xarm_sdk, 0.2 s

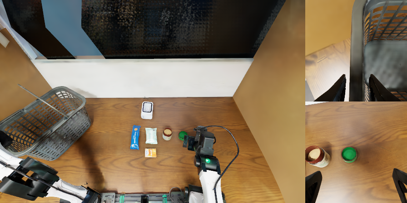R 269 -296 204, 74 -12 -67, -16 -99 0, 97. L 209 665 295, 30 50 -81, 84 -54 -1, 31. Camera -49 -47 916, 64 -1 -77, -2 -100 0
right.set_servo_cartesian([269.0, -296.4, 204.0, -179.8, -48.3, -9.5])
right.set_gripper_position(844)
left.set_servo_cartesian([209.2, 664.9, 294.8, -179.0, -35.7, 57.0])
left.set_gripper_position(273)

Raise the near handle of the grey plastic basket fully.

right.set_servo_cartesian([268.9, -296.3, 204.1, -179.8, -48.2, -9.5])
right.set_gripper_position(850)
left.set_servo_cartesian([208.5, 663.2, 289.7, -179.5, -34.5, 57.3])
left.set_gripper_position(265)
